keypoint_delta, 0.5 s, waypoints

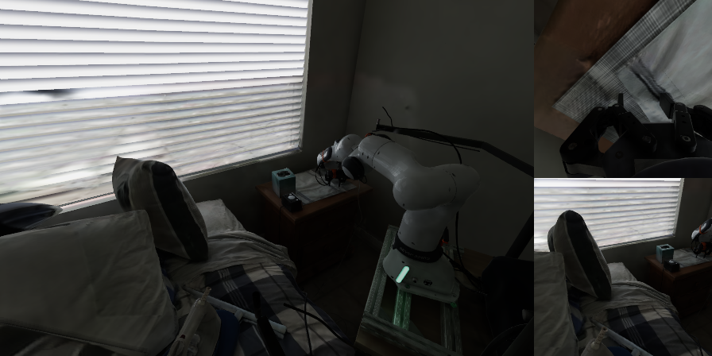R 442 821 1416, 5 97 24, -98 0 20, 58. Camera 816, 0 48 88, 100 0 0

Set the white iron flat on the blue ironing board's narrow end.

R500501499459501507544501489
